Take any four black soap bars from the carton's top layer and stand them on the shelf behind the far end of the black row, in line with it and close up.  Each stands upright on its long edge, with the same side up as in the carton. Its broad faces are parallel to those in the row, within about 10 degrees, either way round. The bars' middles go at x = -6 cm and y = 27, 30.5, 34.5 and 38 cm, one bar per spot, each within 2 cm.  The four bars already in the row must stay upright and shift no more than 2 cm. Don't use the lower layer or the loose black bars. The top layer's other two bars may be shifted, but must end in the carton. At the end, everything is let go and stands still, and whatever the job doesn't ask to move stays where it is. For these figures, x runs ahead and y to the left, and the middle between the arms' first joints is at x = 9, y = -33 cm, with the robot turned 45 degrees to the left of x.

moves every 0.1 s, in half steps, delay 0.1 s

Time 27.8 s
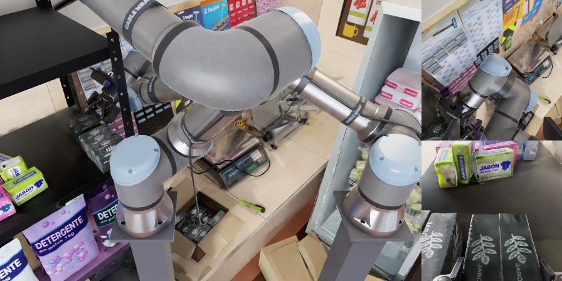C540 R399677484442559444431500572077 L444587494502588547600498501087

hold
hold
hold
hold
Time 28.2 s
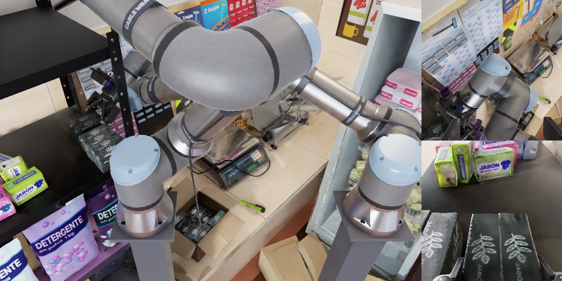C540 R399678484442559444431501572077 L444587494502588547600498501087

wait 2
R495490498491500496500
R488482492483500490500
R483474488474500484500
R482474486468500479500
R483472484466500478500
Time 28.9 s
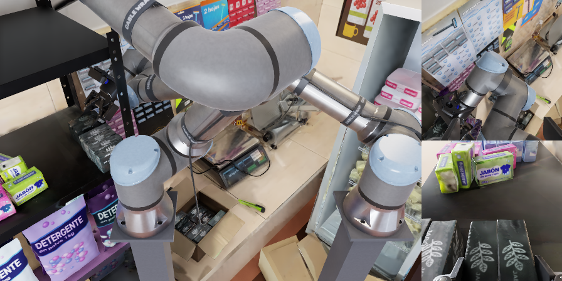C540 R398675484444558440431507572077 L444587494502588547600498501087

R486472483468500479500
R496480480476500485500
R505488480483500490500
R511496481490500493500
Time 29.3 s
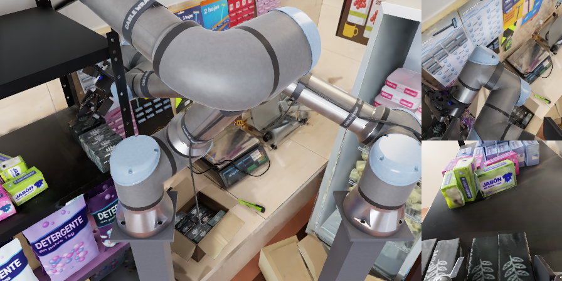C540 R396672482448554433432521570077 L444587494502588547600498501087

R515502481495500498500
R518500480
R516498479
R513498482
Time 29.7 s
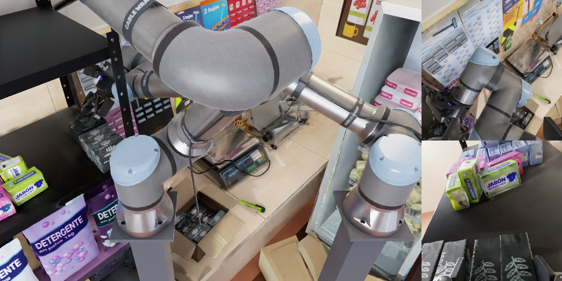C540 R397672480449553432432525569077 L444587494502588547600498501087

R510498487
R520478509
R531456529
R553430559505500504500
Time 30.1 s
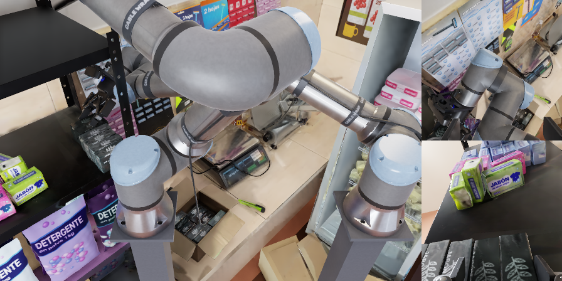C540 R399671479449553432432525569077 L444587494502588547600498501087

R572412585509500509500
R587400600514498513500
R597394611519498515500
R577420587516498514500
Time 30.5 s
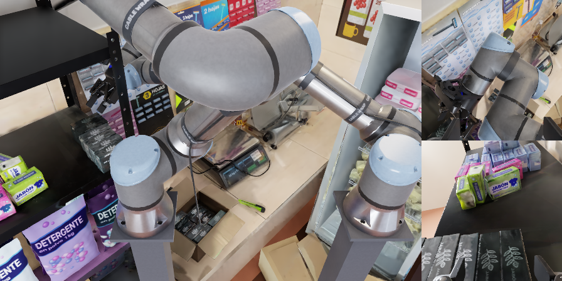C540 R406661487448553433431520570077 L444587494502588547600498501087

R580418591516500514500
R583416594518500514500
R591406605519500515500
R600398613520500518500
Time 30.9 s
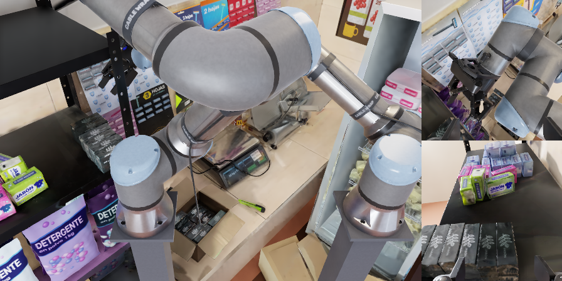C540 R416651499445555437430511571077 L444587494502588547600498501087

R579420588516500514500
R556446560511500509500
R533470534506500505500
R517486516
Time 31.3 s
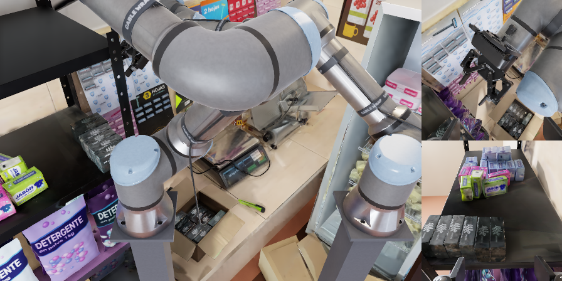C540 R426641510442556441430501571077 L444587494502588547600498501087

R509494509
R505496504
hold
hold
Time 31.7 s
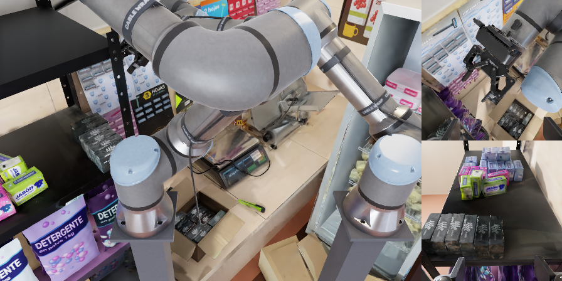C540 R427639512441556442430500571077 L444587494502588547600498501087

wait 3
R498524499502500496500
R497586501503504488500
R500682500507508475500
R510798498512512459500
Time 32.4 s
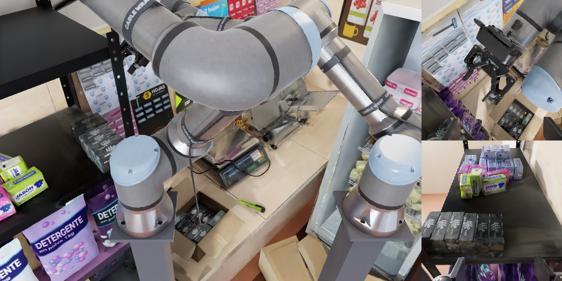C540 R428644512442558443430501572077 L444587494502588547600498501087

R510766498509512465500
R510702498508508473500
R527762493512512464500
R523704493510510472500
